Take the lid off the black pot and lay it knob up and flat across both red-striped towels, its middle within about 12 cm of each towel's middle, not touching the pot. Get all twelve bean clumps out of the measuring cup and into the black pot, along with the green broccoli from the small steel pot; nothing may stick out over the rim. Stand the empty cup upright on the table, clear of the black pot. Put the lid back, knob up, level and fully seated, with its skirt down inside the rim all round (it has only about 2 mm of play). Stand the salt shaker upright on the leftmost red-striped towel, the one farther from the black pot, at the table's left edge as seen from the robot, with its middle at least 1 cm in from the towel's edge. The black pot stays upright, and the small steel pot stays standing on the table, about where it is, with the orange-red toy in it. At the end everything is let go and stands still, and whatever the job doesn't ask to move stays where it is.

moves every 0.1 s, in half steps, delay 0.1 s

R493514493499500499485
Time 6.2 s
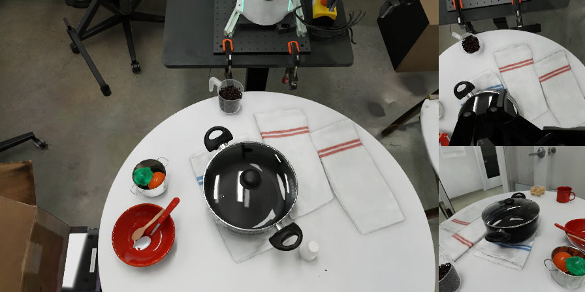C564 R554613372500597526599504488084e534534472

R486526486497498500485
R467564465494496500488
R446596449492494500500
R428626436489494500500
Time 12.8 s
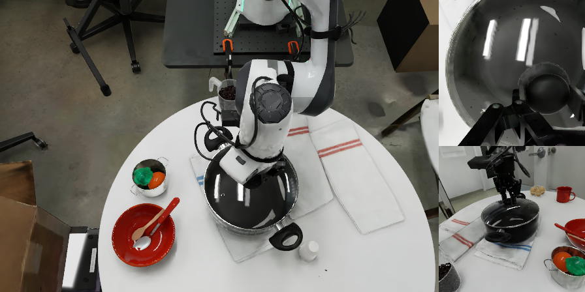C564 R513702326500600502600500500046e523559413

R510400504
R520386509
R550400526
R578422547494500500490
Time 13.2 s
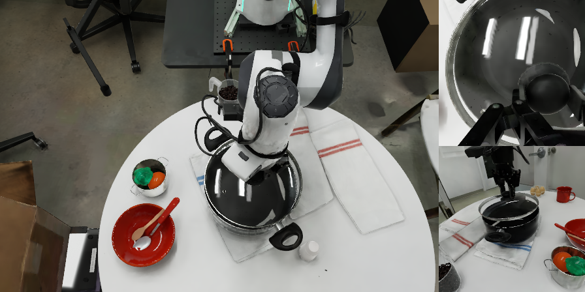C564 R516691325500600503600500500046e525555418

R613454572
R637476588
R647490592493500498490
R650494589492500500490
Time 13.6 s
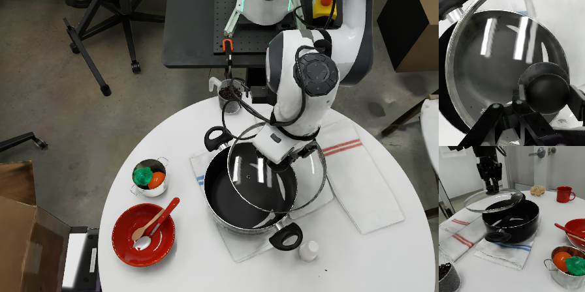C564 R535690336500600505600500500046e531550424

R645494588489500500490
R643492585489500500490
R637494579489500500490
R629498573490500498490
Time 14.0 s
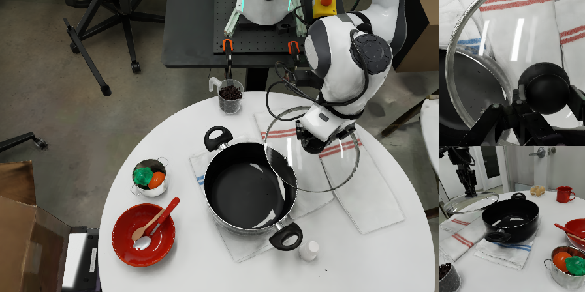C564 R558693349499600505600501500046e537548427

R604518556489500497490
R583538540489500497490
R548568518489500497490
R525596501490502496490
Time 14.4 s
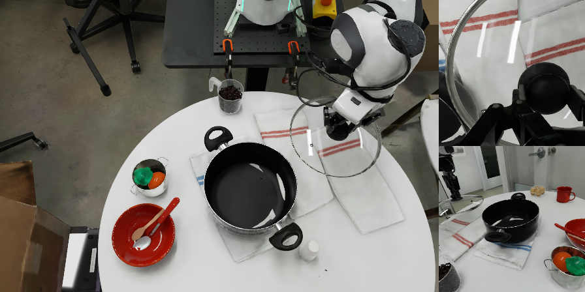C564 R572698358498600504600502501046e543548428

R509610486493502496490
R499616479493500496490
R501600472493500496490
R505582470492500497490
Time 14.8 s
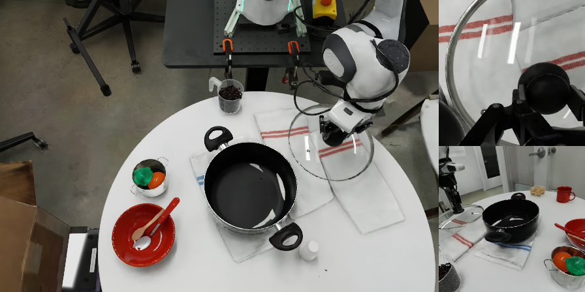C564 R573714360498600504600502500046e546556418

R509556472492500497490
R510534476490500496490
R510516479490500496490
R507504482492500494490
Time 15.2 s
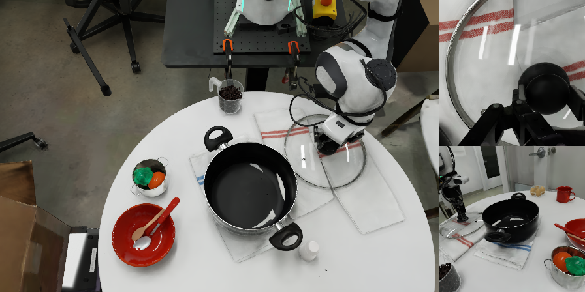C564 R573725360498600503600502500046e549564411

R506502486493500496490
R506500486494500497490
R506500486494500497490
R506500486494500497490
R506500486494500497525
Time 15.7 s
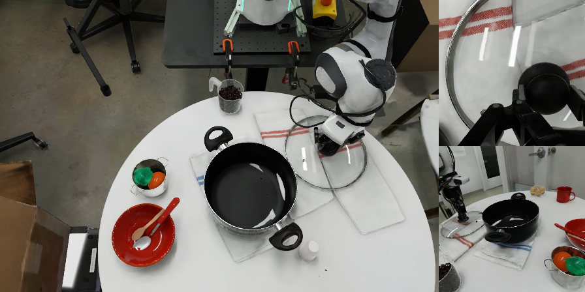C564 R573725359498600503600502500046e549564411

R505500487494500497525
R503500492496500498525
R502500496499500499518
R500502503500500500510
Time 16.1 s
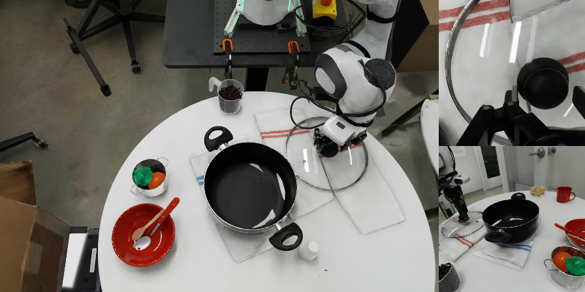C564 R574725357499600500600501500068e549565411

R498502504
R498502504
R498502504
hold
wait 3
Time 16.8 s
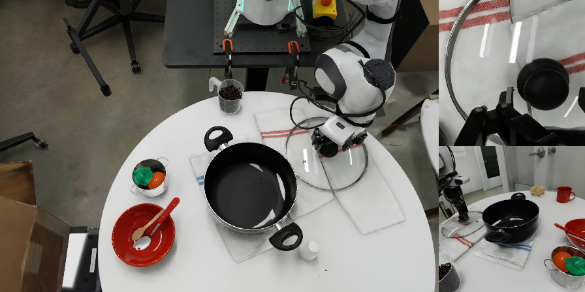C564 R574725357499600500600501500070e549564411

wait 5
R499476501
R499452501
R480418511500514500468
R458388526504528502468
R420374552508556503470
R390368573510578504479
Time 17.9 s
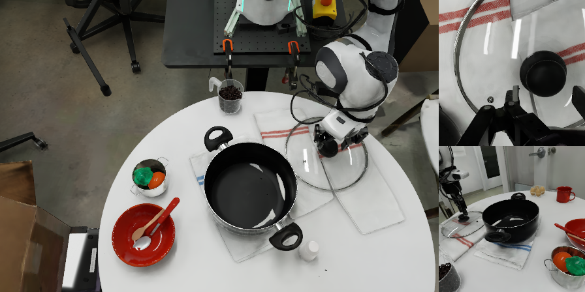C564 R571718357499600499600501492054e547559416

R368380588513592505488
R361392598514598503500
R361416600517600500500
R365434599518600499500
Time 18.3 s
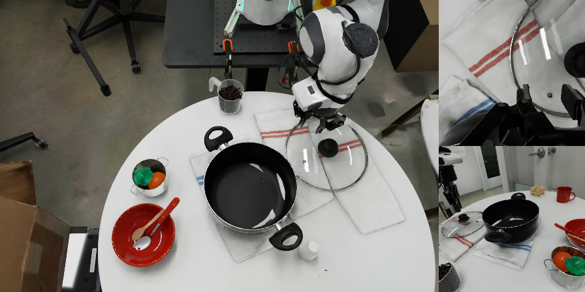C564 R552703366497600505586505449037e540547429

R366454598520600498500
R369468595520600495500
R372476592521602493500
R374480588521602491500
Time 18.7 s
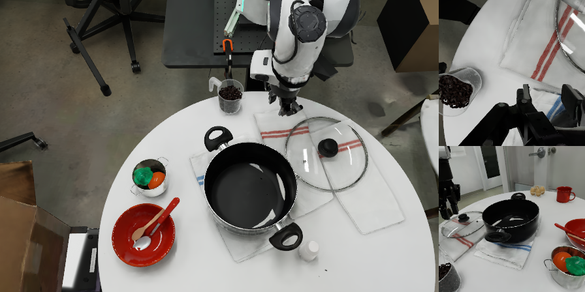C564 R527698380503599515544512411037e531541439

R375482584521602491500
R377482580521600491500
R380484577521600491500
R382484574519600490500
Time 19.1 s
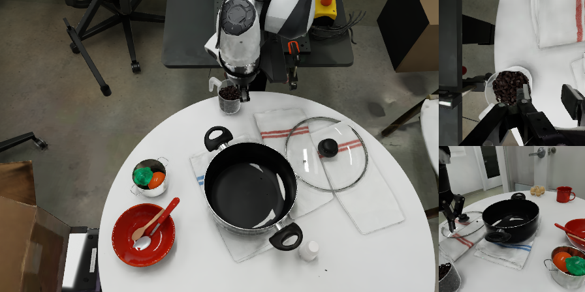C564 R508698391513597521501521402037e525540442

R404512576514588489500
R423542576513576488500
R455552560509552489500
R476554545507528490500
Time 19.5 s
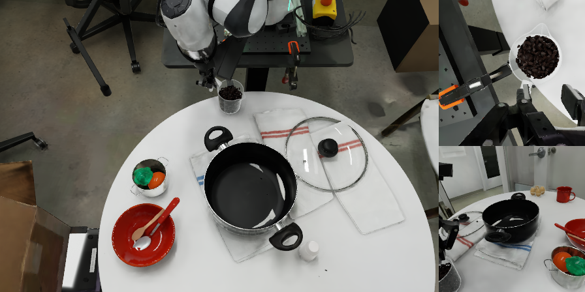C564 R491701405527594518456529415037e518541441

R487546527503510494500
R490536513
R490526504
R490520498
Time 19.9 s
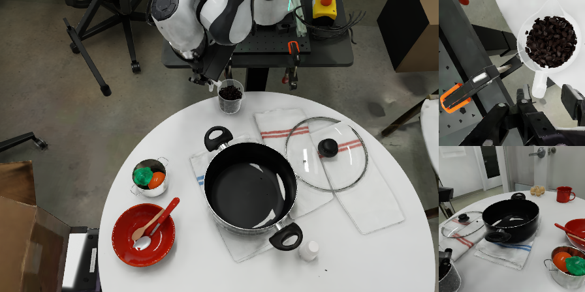C564 R490707410529594520452532418037e516544436

R493514493
R497508489496500496500
R497504486496500496500
R499504484494498497500
